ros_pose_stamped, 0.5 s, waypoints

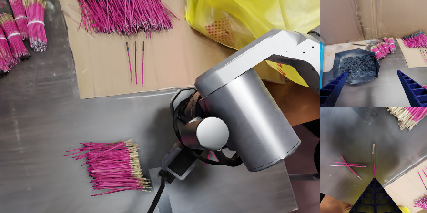R 274 -53 51, 5 -3 -100, 83 55 3, 1. L 352 328 237, 81 -20 -56, -26 -97 -3, 103. Camera 226 141 715, 13 -21 -97, -37 -92 15
right_pose: {position: {x: 0.2742, y: -0.0528, z: 0.0512}, orientation: {x: 0.474, y: 0.880, z: 0.001, w: 0.030}}
right_gripper: {position: 0.0012}
left_pose: {position: {x: 0.3520, y: 0.3279, z: 0.2372}, orientation: {x: 0.873, y: -0.122, z: 0.469, w: 0.046}}
left_gripper: {position: 0.1034}

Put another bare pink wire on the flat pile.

right_pose: {position: {x: 0.2733, y: -0.0138, z: 0.0522}, orientation: {x: 0.864, y: 0.504, z: 0.016, w: 0.000}}
right_gripper: {position: 0.0000}
